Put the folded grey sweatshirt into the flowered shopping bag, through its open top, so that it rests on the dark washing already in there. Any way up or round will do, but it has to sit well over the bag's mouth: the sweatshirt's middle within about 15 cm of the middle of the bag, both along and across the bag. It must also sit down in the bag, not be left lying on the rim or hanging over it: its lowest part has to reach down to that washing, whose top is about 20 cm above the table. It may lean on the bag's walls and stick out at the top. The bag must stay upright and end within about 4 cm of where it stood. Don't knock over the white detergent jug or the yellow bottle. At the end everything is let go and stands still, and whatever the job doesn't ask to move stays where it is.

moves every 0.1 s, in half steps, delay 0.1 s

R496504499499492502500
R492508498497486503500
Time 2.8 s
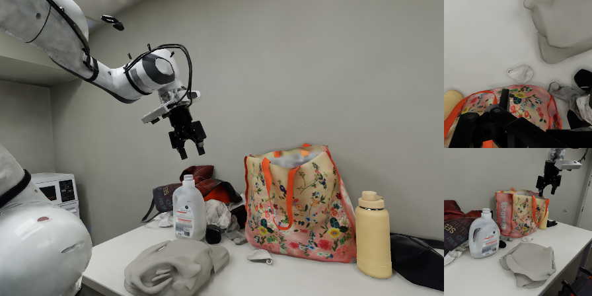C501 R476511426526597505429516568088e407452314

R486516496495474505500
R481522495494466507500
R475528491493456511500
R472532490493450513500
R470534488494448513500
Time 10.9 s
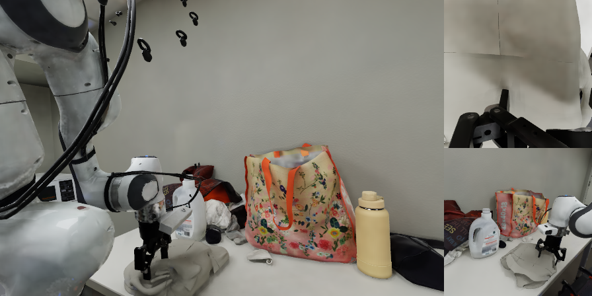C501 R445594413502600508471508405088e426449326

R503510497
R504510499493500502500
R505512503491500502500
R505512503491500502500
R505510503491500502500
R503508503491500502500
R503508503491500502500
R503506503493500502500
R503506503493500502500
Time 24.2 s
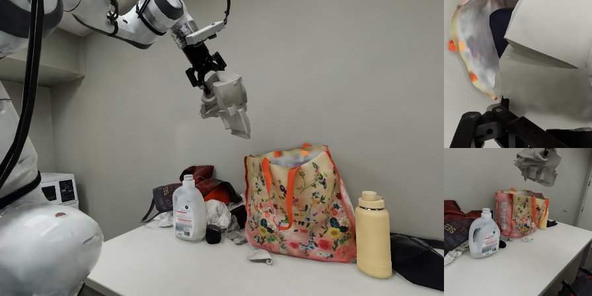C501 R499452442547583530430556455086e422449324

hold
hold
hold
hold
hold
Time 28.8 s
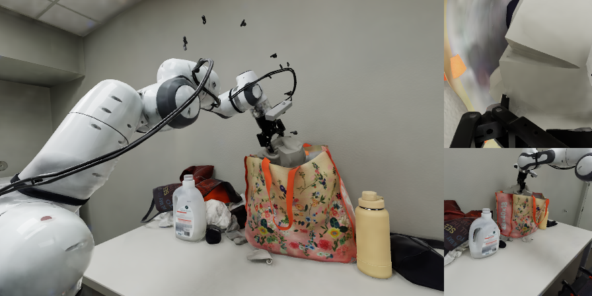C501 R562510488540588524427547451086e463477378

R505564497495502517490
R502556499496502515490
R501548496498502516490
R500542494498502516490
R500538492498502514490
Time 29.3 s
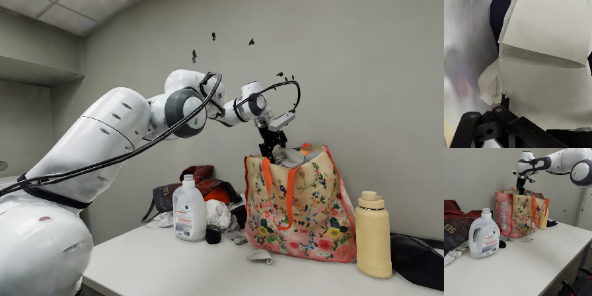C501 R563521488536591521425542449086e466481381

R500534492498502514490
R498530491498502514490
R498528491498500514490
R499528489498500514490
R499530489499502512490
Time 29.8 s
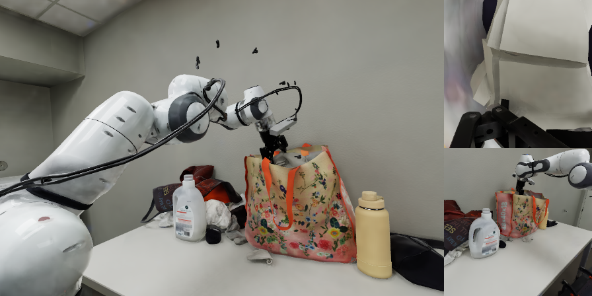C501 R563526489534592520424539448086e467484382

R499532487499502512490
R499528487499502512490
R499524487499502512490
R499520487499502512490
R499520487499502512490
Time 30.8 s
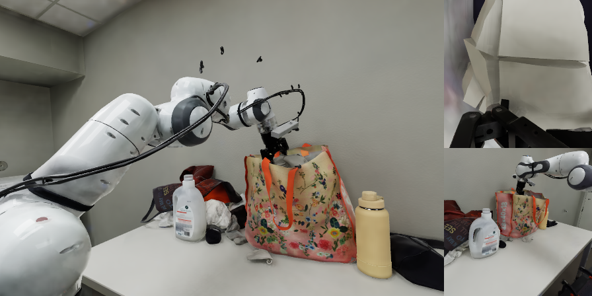C501 R563528488529594520422535448086e469486382

R501508498
R498504499
hold
R498496501
R498492501
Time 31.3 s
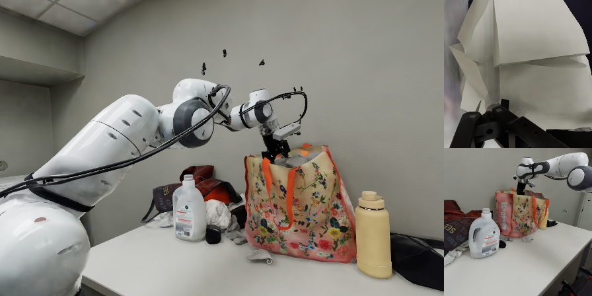C501 R563531487528594519421534449086e470487382

R498490501
R498490501
R498490501
R498492501
R498492501
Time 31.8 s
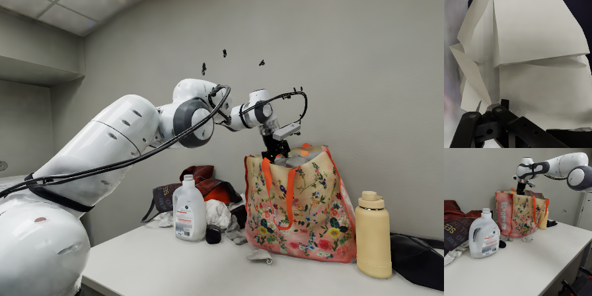C501 R563531487528594519421534449086e470486382

R498494499
hold
hold
hold
R499504498
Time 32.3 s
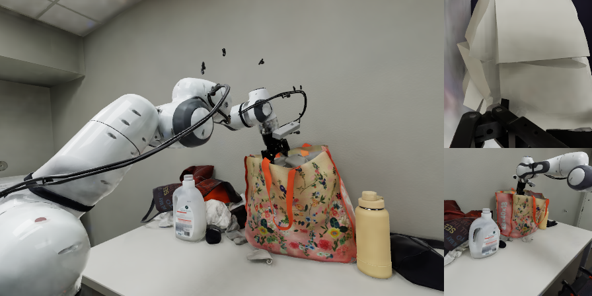C501 R563529488529594520422535449086e469486382

R499504498
R499502498
hold
hold
hold
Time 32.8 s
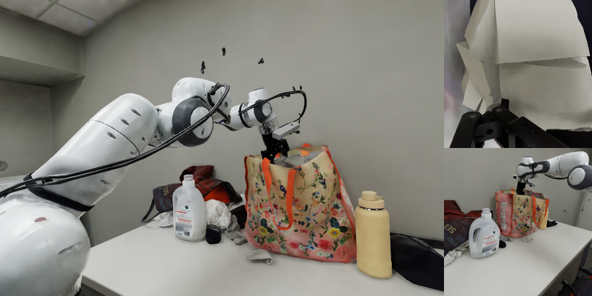C501 R563530488529594520422535449086e469486382

hold
hold
hold
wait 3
R502500499498500499514
hold
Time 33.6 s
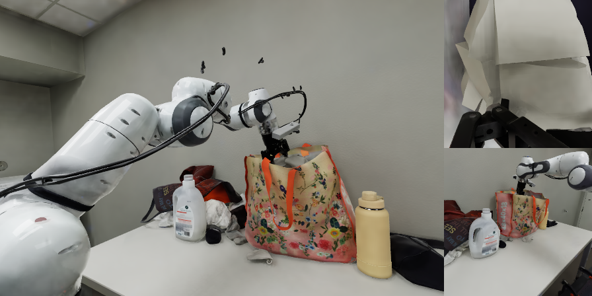C501 R563530488528594520421535449086e469486382

hold
hold
hold
hold
hold
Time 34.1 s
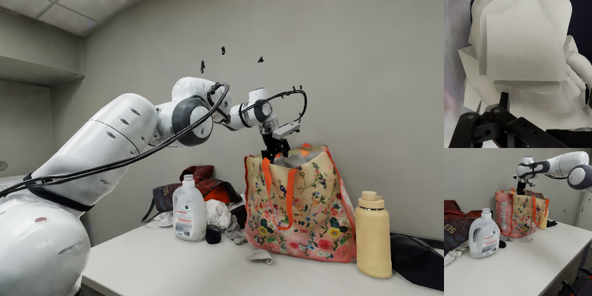C501 R563529487529594519421535449088e469486382

hold
hold
hold
R496486499501500498500
R492468498503500497500
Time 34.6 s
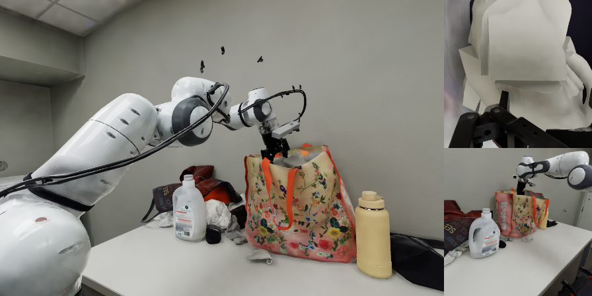C501 R563529487529594519421535449088e469485382

R485436494506500493500
R476410489506500491500
R470382482507500489500
R463370476507500489500
R457370466506502491500
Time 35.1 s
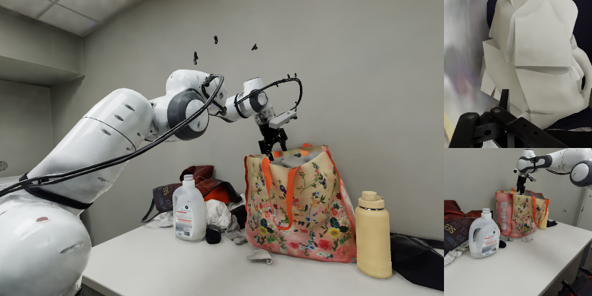C501 R561512487535591523424542450088e466480380

R454374461506502493500
R448380455
R441386451
R433392447
R431394449
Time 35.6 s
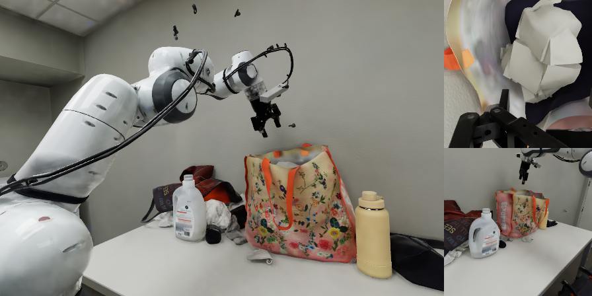C501 R553487481538589525425546452088e460472375

R448428463
R466462479
R484494492
R494510500
R495514503
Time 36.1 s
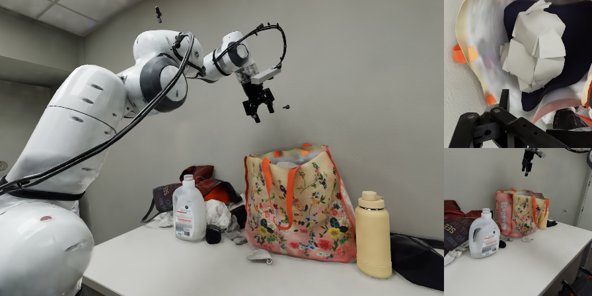C501 R547477476539589525425546452088e457467371

R495512503
R498506501
hold
hold
R502496499
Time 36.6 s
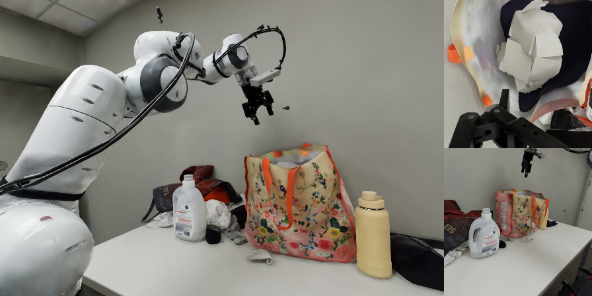C501 R546479476538589525425545452088e457467371

hold
hold
hold
hold
hold
hold
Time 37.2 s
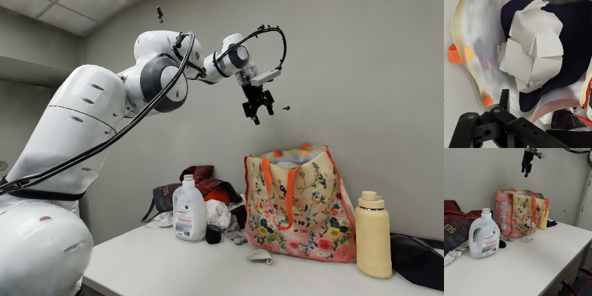C501 R547478476538589525425545452088e457467371

hold
hold
hold
hold
hold
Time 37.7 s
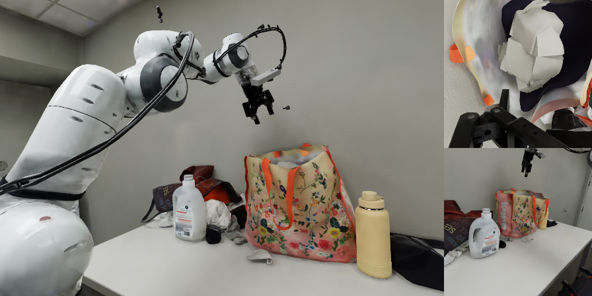C501 R547478476538589525425545452088e457467371

hold
hold
hold
hold
hold
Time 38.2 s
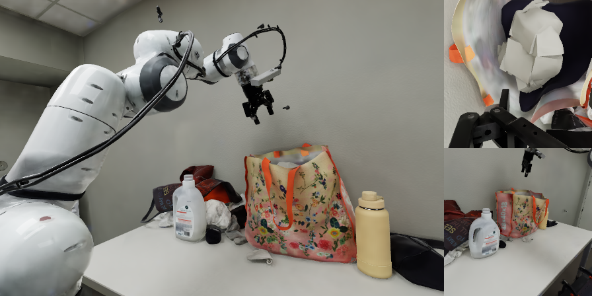C501 R547478476538589525425545452088e457467371

hold
hold
hold
hold
hold
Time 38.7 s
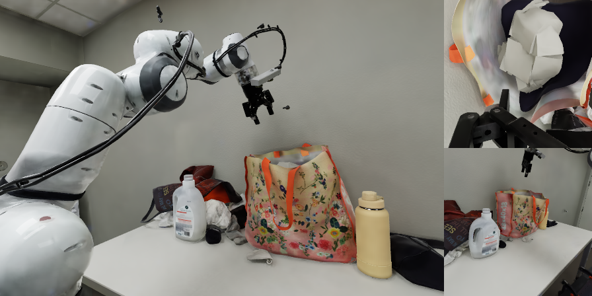C501 R547478476538589525425545452088e457467371

done
